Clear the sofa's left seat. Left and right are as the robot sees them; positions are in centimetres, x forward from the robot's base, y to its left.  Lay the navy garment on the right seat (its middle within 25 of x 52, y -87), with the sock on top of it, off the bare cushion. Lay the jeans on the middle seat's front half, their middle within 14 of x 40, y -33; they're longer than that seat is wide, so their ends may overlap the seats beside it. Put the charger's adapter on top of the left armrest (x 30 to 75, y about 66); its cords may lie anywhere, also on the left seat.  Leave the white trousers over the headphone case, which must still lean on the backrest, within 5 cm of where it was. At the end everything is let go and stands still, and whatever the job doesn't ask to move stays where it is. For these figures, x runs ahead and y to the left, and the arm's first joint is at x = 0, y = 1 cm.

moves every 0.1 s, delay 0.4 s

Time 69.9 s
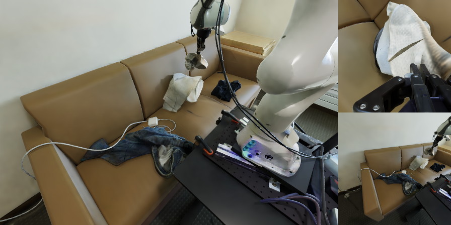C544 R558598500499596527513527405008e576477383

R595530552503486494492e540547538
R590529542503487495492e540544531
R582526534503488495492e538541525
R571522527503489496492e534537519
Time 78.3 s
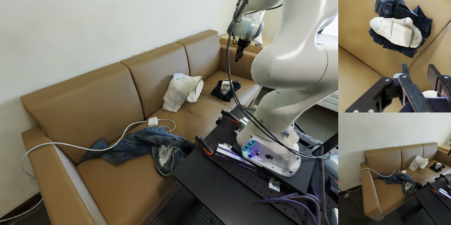C544 R625618517504597525479525406034e594497403

R499498491
R499500495
R500502499
R501503502
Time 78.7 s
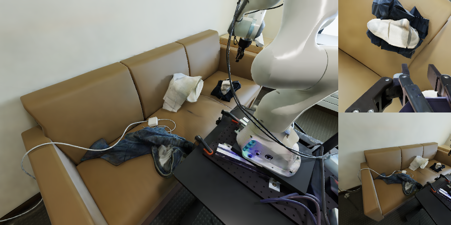C544 R626617514504597524476524406034e594495402

R501503503
R502502504
R501502504
R501502504
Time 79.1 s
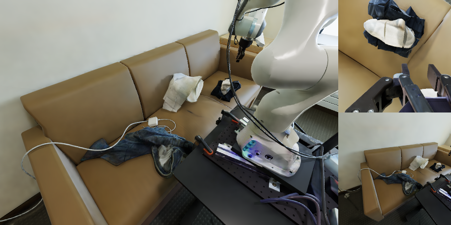C544 R625617512503597523476523406034e593493401

R501503503
R501503503
R501503503
R501503503
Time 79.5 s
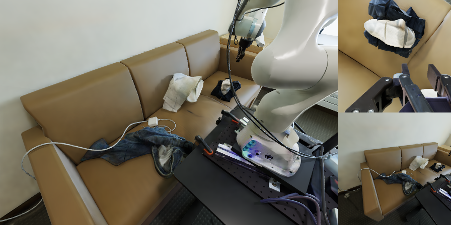C544 R626617512504597524476524406034e593494401

R501502503
R500501503
R500500503
R500499503
R500499502
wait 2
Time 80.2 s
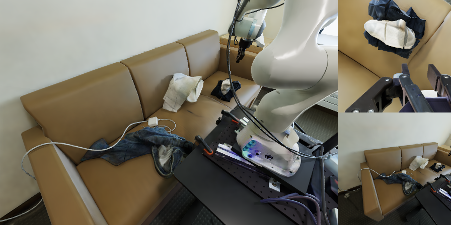C544 R626617512504597524476524406034e593494401

hold
hold
R494502499e497500500
R477505498499500501500e491500501
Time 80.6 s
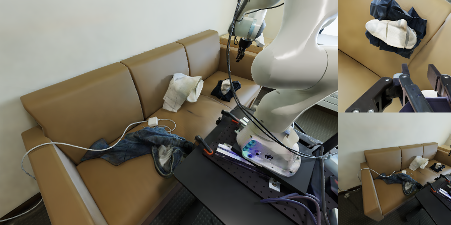C544 R625617513504597524476524406034e592494402

R452511496498500501500e482499501
R421518492497500502500e472499500
R393525483496500502500e461497498
R371530471495499502500e453496495
R358533457495498501500e447494491
R401523463496499500500e462494491
R399523452496499499500e461493487
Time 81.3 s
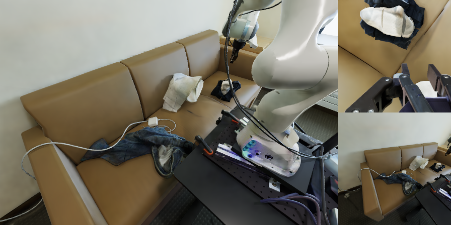C544 R607622513500598522475521405034e586495402

R393524437496498499500e458492483
R374528416495498500500e451491476
R405520430496498500500e462491479
R403520415496497499500e459490474
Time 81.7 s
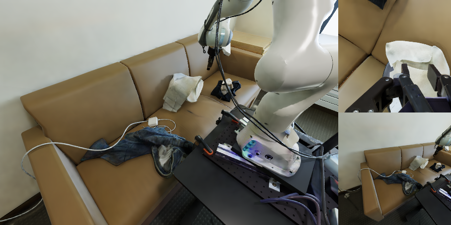C544 R566631503497599516476515404034e571495400

R408519402496497498500e459489469
R437512423498498498500e473489475
R432513406497497498500e469488469
R434513392497497498500e469487464
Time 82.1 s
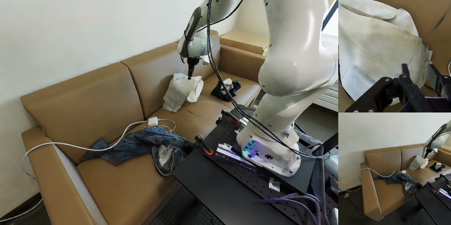C544 R529641482496599511478509403034e557496395

R434513375496497498500e467486458
R456506403498497499500e478486466
R465504402498497499500e480486464
R476501406498497498500e485485465
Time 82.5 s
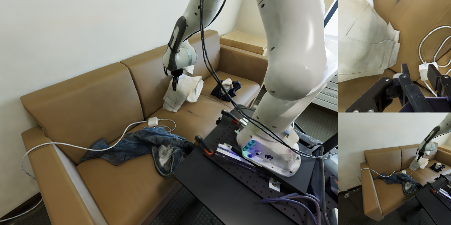C544 R504648455497600506480505402034e544496387

R482500404498497498500e487484465
R487498408498497498500e489484465
R494495422499497499500e494484469
R501491446e500484478
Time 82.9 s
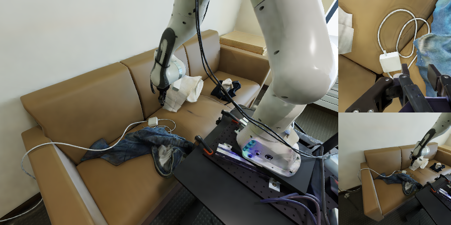C544 R487654424498600502482502402034e534496377

R507488471e506484488
R510486487
R511486495
R510486496
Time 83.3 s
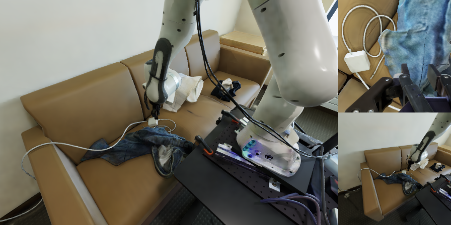C544 R480658398500600500484500401034e529495369

R510487495
R510487494
R509488494
R508491494
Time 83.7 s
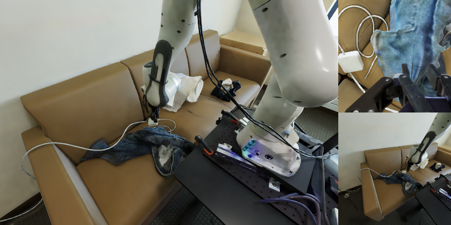C544 R480657398500600500484500401034e529494368

R505495495
R502499497
R499503498
R498504500
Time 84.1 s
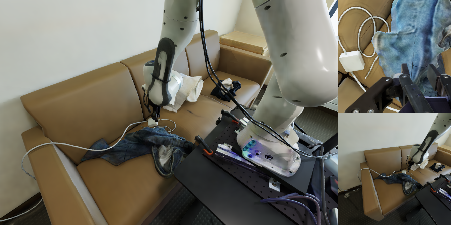C544 R482654397500600501485501401034e530492367

R497504501
R497504501
R498504501
R498504501
